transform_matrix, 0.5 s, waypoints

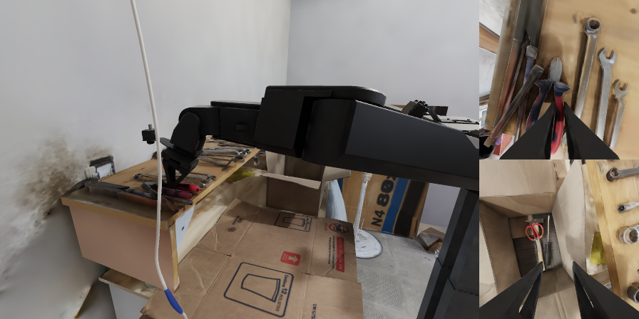R 467 -306 280, 29 37 -88, 95 -22 22, 47. L 640 354 296, 39 10 -92, 24 -97 0, 15. Camera 288 771 529, 37 -87 -32, -92 -39 0
right matrix: 0.111 0.950 0.292 0.467 0.902 -0.220 0.371 -0.306 0.417 0.222 -0.881 0.280; gripper: 0.047
left matrix: 0.891 0.237 0.388 0.640 0.216 -0.971 0.097 0.354 0.400 -0.003 -0.917 0.296; gripper: 0.015

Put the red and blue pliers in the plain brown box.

right matrix: 0.113 0.950 0.291 0.467 0.902 -0.221 0.371 -0.306 0.417 0.221 -0.882 0.279; gripper: 0.048
left matrix: 0.876 0.239 0.418 0.636 0.218 -0.971 0.098 0.350 0.429 0.005 -0.903 0.356; gripper: 0.000
